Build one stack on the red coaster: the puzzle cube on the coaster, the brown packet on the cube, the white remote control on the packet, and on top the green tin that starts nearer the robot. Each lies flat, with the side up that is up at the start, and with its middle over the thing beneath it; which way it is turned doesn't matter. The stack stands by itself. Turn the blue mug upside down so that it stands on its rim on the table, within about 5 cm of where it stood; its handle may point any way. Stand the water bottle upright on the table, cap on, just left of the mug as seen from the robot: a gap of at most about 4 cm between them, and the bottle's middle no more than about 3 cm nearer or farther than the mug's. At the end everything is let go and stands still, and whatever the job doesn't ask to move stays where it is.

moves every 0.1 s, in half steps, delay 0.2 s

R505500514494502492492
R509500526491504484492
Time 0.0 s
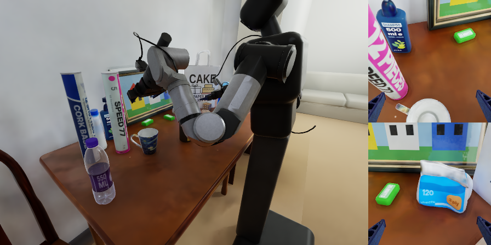C524 R532579544415528546548502588104e648570484 L452552436452560564578496563103e515552356

R517492554484512475482
R525496576477520465485
R522492588479534471488
R522502588479544478495
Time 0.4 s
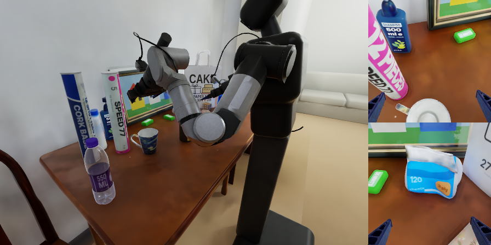C524 R536581553427550547556503583083e639570495 L452552436452560564578496563103e515552356

R516514570479552485500e406492541
R513516562483560490500
R506524542485560493500
R504526536488560497500
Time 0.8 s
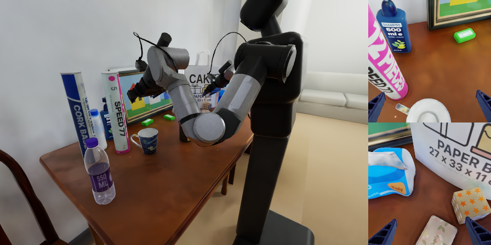C524 R541583569456565562584505554078e620569506 L452552436452560564578496563103e515552356

R500528527489560498500
R500528524490562500500e421472513
R500528520490562500500e425464515
R504526522492562499500
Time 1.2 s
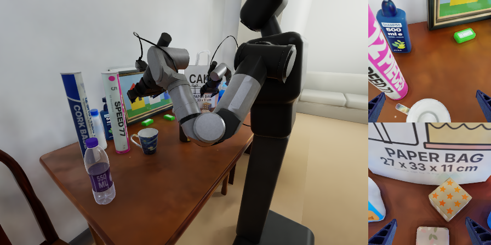C524 R542588576488571569599508510078e601565507 L452552436452560564578496563103e515552356

R501530522493558500500
R505534524493556500500
R508540529494544499500
R509544533496534498500
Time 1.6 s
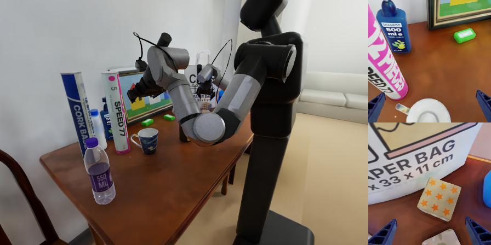C524 R543593581514574566595508470078e588557509 L452552436452560564578496563103e515552356

R512538526496522498500
R509526519497512500500
R504514509500506500500
R501506502
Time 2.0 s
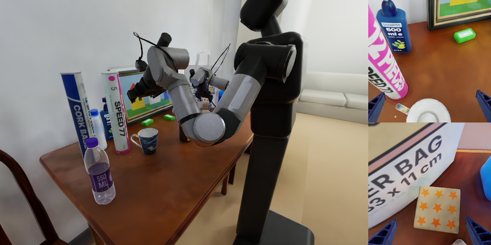C524 R544601587528575559586508450078e579549512 L452552436452560564578496563103e515552356

R500500500e504496509
Re504496509
R504498502
hold
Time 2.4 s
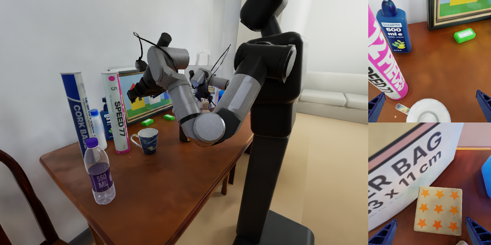C524 R544601587529575559586508449078e579547513 L452552436452560564578496563103e515552356

hold
hold
hold
hold
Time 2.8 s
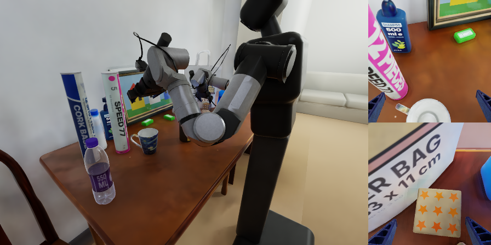C524 R544601587529575559586507449078e579547514 L452552436452560564578496563103e515552356

hold
hold
R506504501
R510508500
R512512499
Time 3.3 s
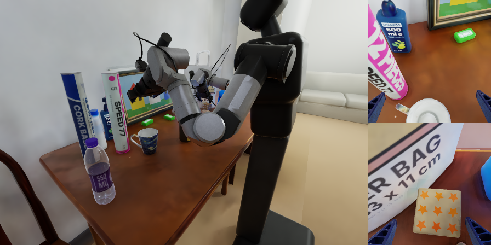C524 R545601587529575559586508449078e580548514 L452552436452560564578496563103e515552356

R509510499
R506512501
R502512503
R502514503
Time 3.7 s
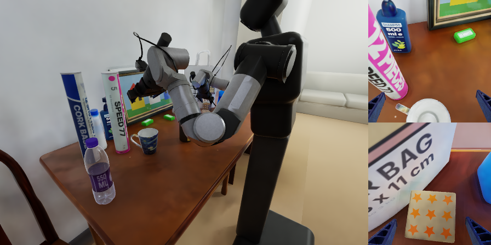C524 R547604587529575559585508449078e582549514 L452552436452560564578496563103e515552356

R504514505e504494512
R504516505e505494514
R505512506
R502514503
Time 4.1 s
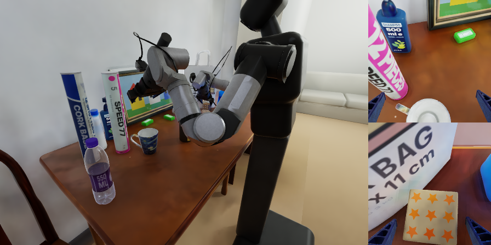C524 R547606588529575559585508449078e582549515 L452552436452560564578496563103e515552356

R504514505
R502512503
R501508502
hold
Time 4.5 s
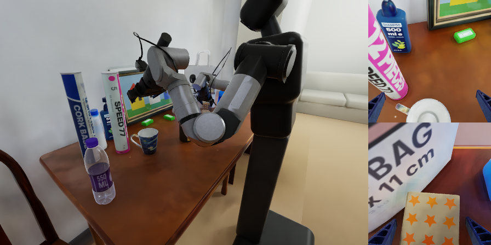C524 R548609589529575559586508449078e583549515 L452552436452560564578496563103e515552356

hold
hold
hold
R498500501500500500460
R500500500500500500460
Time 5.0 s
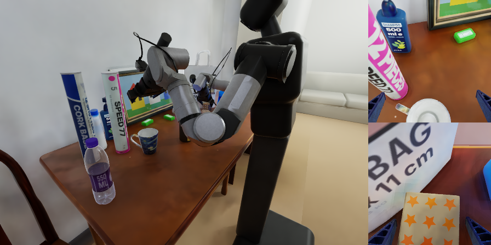C524 R548609589529575559586507449078e583549515 L452552436452560564578496563103e515552356

R500500500500500500460
R500500500500500500460
R500500500500500500460
R500500500500500500460
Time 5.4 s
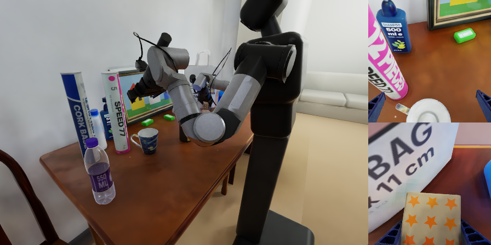C524 R548609589529575559586508449059e583549515 L452552436452560564578496563103e515552356

R502486499
R504472499
R504448495500496500490
R503434488500490500490
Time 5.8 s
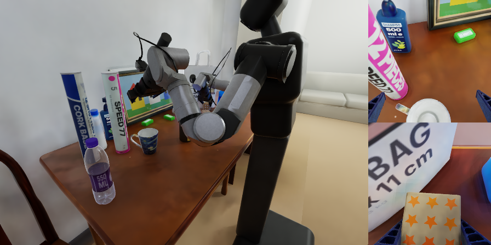C524 R548607589529575559586507449059e584550515 L452552436452560564578496563103e515552356

R490446455501466502490
R479466424502442499490
R468490392500426500490
R462500377500418500490
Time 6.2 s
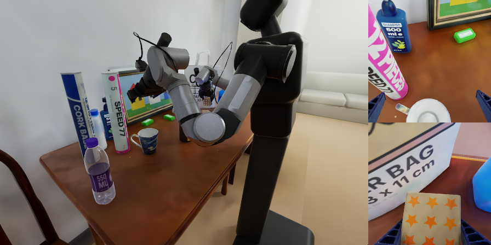C524 R548597582519575563593505465059e590556514 L452552436452560564578496563103e515552356

R463506368502424499490
R463504371502430499490
R465508374500438500490
R469510379500448500490
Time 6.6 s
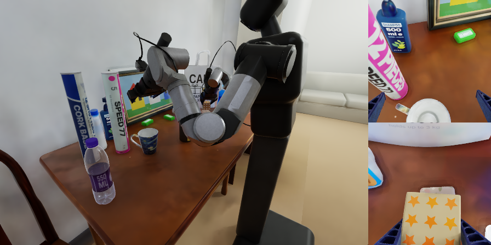C524 R539597553480575563596503526059e608568505 L452552436452560564578496563103e515552356

R474524400500462500490
R478534422500470500490e527506493
R490532453502482499490e520502500
R496524474502492499490
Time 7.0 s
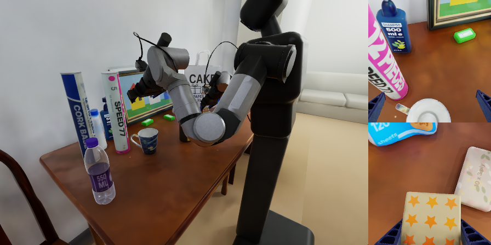C524 R534601534464576555585504552059e615571501 L452552436452560564578496563103e515552356

R497512490
R500504497
hold
hold
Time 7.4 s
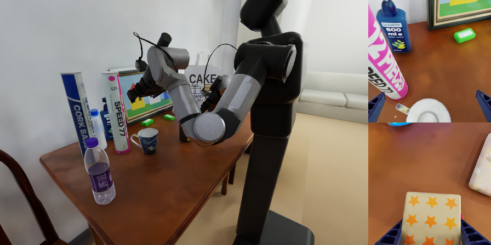C524 R533605529461576553582503557059e618571501 L452552436452560564578496563103e515552356

R498506501
R500512500
R502516499
R500514500
R500510500
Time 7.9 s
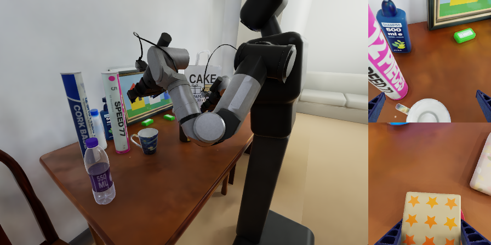C524 R533607529461575553582503557059e618571500 L452552436452560564578496563103e515552356

R500508500
R500506500e504496512
R501504502e504496512
hold
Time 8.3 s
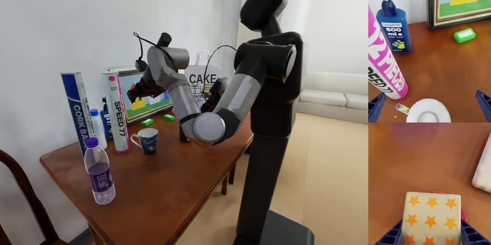C524 R532608529461575553582503557059e619571500 L452552436452560564578496563103e515552356

hold
hold
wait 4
R502502499500500500521
R502502499500500500521
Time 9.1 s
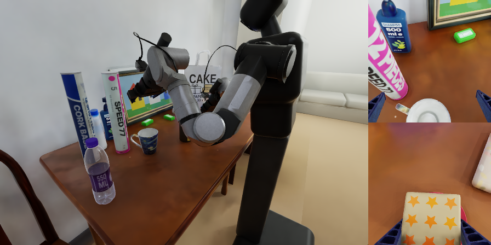C524 R532608529461575553582503557059e619571501 L452552436452560564578496563103e515552356

R502502499500500500517
hold
hold
hold
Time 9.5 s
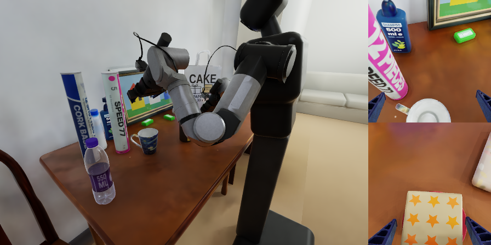C524 R533609529461575553582503557078e619571501 L452552436452560564578496563103e515552356

hold
R500488500
R502476499
R505460514494504499500
R510452530492510499500
R517464567488522497508
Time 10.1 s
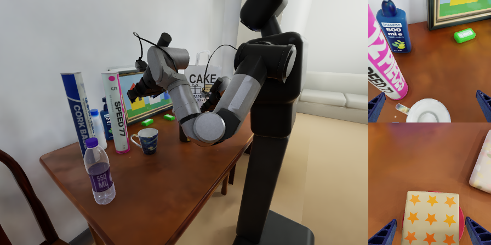C524 R534605530463577552583503556078e617570503 L452552436452560564578496563103e515552356

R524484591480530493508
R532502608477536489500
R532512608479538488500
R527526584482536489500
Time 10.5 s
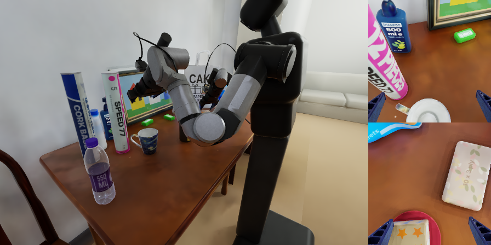C524 R538601543474584548591505542085e612568507 L452552436452560564578496563103e515552356

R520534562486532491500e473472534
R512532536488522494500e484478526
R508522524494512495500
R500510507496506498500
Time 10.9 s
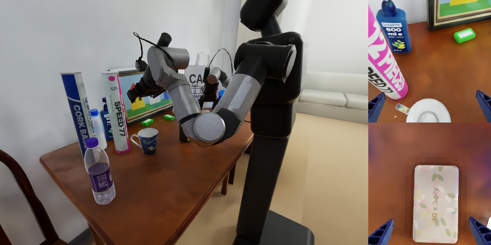C524 R543608560492591541599501517086e605562514 L452552436452560564578496563103e515552356

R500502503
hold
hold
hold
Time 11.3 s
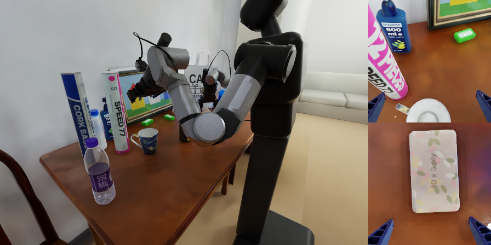C524 R544609561494591540599500514086e604561516 L452552436452560564578496563103e515552356

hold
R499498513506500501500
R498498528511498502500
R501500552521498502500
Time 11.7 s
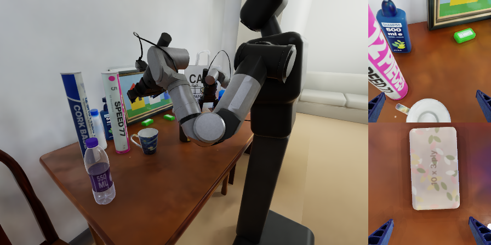C524 R543609562494591541599500514086e604561516 L452552436452560564578496563103e515552356

R501500566527498503500
R502504550521498502500
R505504534516500501500
R503504515507500500500
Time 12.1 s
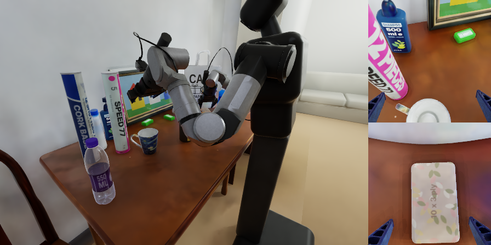C524 R543608573491583555599501516086e607561517 L452552436452560564578496563103e515552356

R502504503
hold
hold
hold
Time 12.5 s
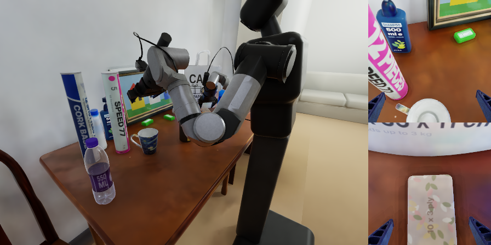C524 R543609575491581558599500515086e608561517 L452552436452560564578496563103e515552356

R500506503
R501510504
R501510504
R502512503
R501514504
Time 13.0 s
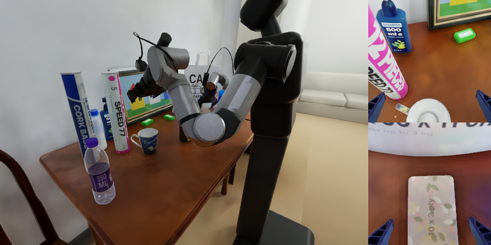C524 R543610576491581558599500516086e608561517 L452552436452560564578496563103e515552356

R501512502
R501512502
R500514503
R502514503
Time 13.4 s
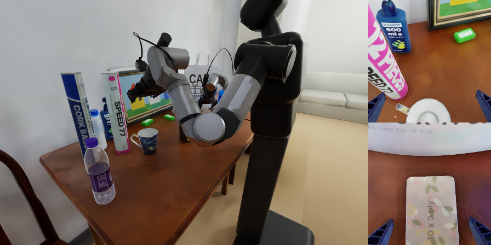C524 R543612577491581558599500516086e608562517 L452552436452560564578496563103e515552356

R501514502
R501514502
R501512502
R501506502
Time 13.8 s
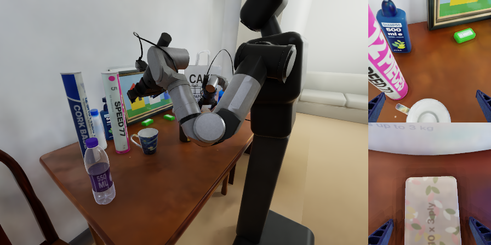C524 R543615577491581558599500516086e608562516 L452552436452560564578496563103e515552356

hold
hold
hold
R500502500501500502460
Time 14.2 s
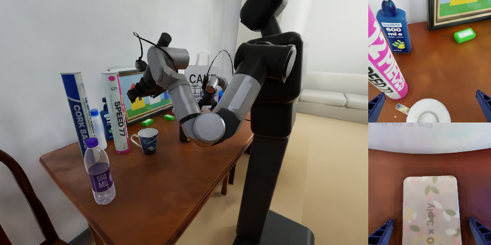C524 R543615578491581558599500516086e608562516 L452552436452560564578496563103e515552356

R500502500500500500460
R502500499500500500460
R499498498500500500460
R500500500500500500460
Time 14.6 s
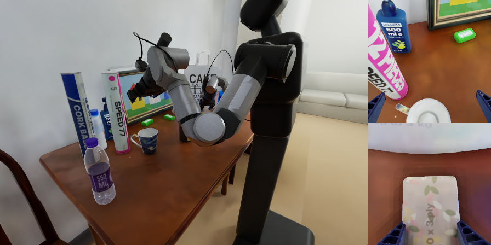C524 R543616578491581558599500515055e608562516 L452552436452560564578496563103e515552356

R500500500500500500460
R500488500
R499478498
R496450498
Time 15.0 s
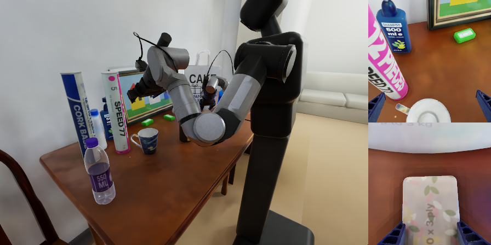C524 R543615577491581558599500515055e608562516 L452552436452560564578496563103e515552356

R496432495
R490426475501486502490
R487434455501476502490
R483450426501462502490
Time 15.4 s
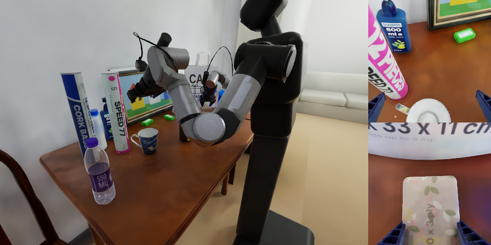C524 R542604574489581557598499519055e608561518 L452552436452560564578496563103e515552356

R477464400501448502490
R475472387501442502490
R476472386500440500490
R478482392500440500490
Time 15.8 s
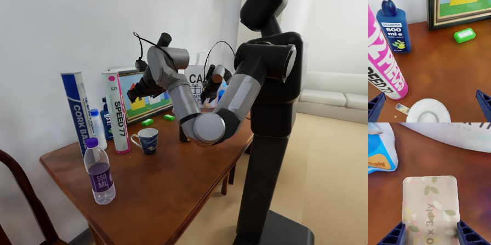C524 R538596558473581552588500547055e613562517 L452552436452560564578496563103e515552356

R479488399501442502490
R485508419500450500490e536490516
R488522437500458500490e539486519
R497526465502472499490
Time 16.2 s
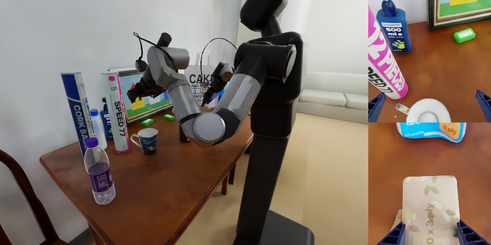C524 R533593534451581533557501582055e620563517 L452552436452560564578496563103e515552356

R497522480500482500490
R500512493500492500490
R504506499
hold
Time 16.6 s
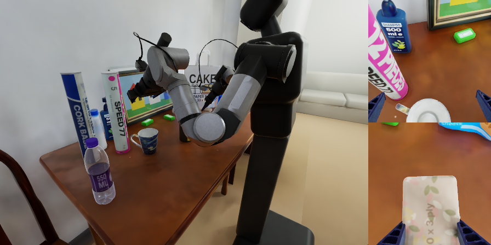C524 R532597529447581526544500590055e625561519 L452552436452560564578496563103e515552356

hold
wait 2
R498506501
R498512501
R500516500
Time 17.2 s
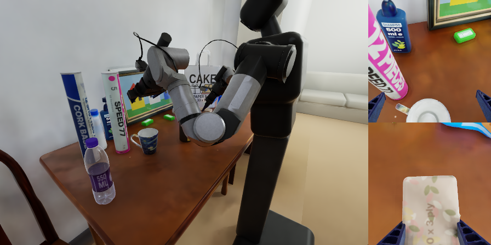C524 R532598529447581526544500590055e626562519 L452552436452560564578496563103e515552356

R502514499
R502512499
R502510499
R500508500e503494508
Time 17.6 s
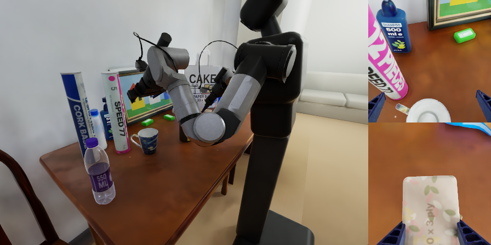C524 R532600529447581526544500590055e626562518 L452552436452560564578496563103e515552356

R500506500e501494509
hold
hold
hold
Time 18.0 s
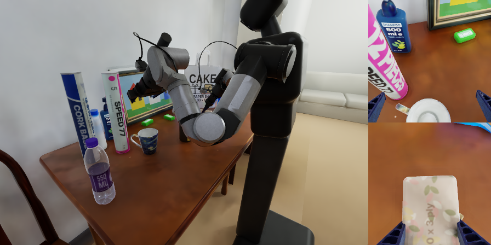C524 R532601529447581526544500590055e627561519 L452552436452560564578496563103e515552356

hold
R500500500500500500518
R500500500500500500518
R500500500500500500515
hold
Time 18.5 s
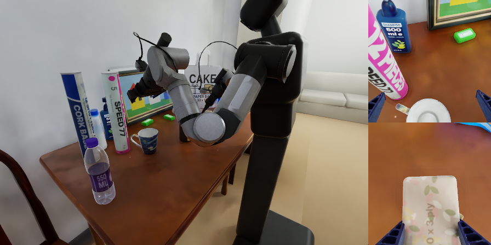C524 R532601529447581526544500590070e627561519 L452552436452560564578496563103e515552356

hold
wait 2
R502488499
R502474499
R508458504494512499500
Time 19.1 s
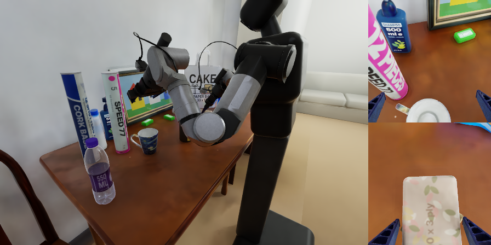C524 R532601529448581526544500590072e626561519 L452552436452560564578496563103e515552356

R516452508489524498500
R525468517479542495493
R532490524472558493493e467486516
R537504527470566490491e473476527
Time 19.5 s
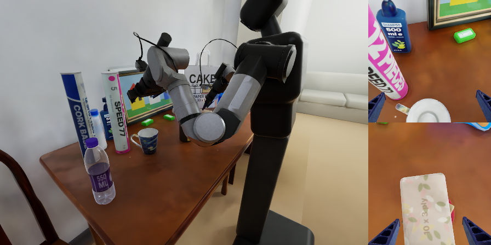C524 R536594530455585527560506580069e622559522 L452552436452560564578496563103e515552356

R541506532471568487495
R542508531472570488495
R545508534478572487500
R544512530484574485500e497436550
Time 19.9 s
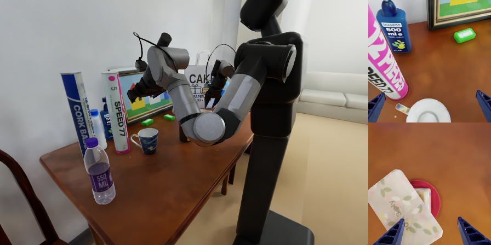C524 R545595536475594524592515537060e618553528 L452552436452560564578496563103e515552356

R544510533488574484500
R544510530490572483500
R544510530491574481500e490452527
R544510530499576481500
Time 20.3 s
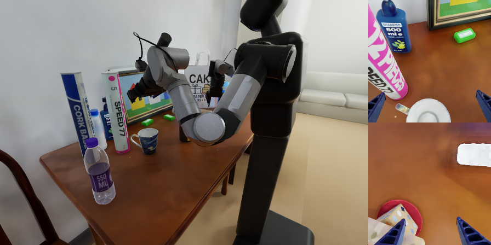C524 R554598541499598520598505480059e616542536 L452552436452560564578496563103e515552356

R542510531504574482500
R546510529507572480500
R547510530511574477500
R544514530513572478500
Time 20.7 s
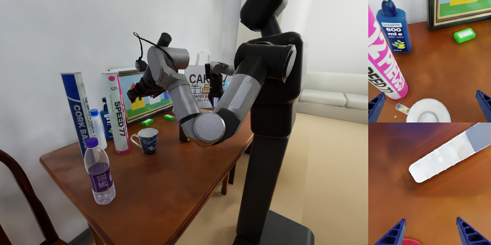C524 R563600547522596515571494430059e613534540 L452552436452560564578496563103e515552356

R544516530513570478500
R544528527515560479500
R540538525516552481500
R531534515509534486500e483496497
